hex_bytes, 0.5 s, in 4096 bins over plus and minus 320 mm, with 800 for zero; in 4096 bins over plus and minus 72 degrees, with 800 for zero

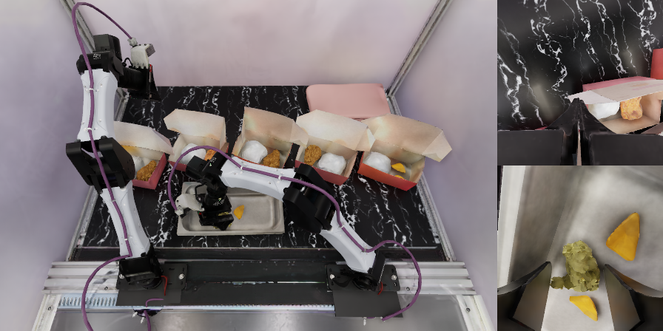R -105 827 286, -27 89 -37, -40 24 88, 61. L -304 641 636, 40 74 54, 91 -24 -33, 0. Camera 853, -1 86 51, 100 1 0

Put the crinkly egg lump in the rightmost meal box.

8008008038038007F66A5800800800800800800FFF
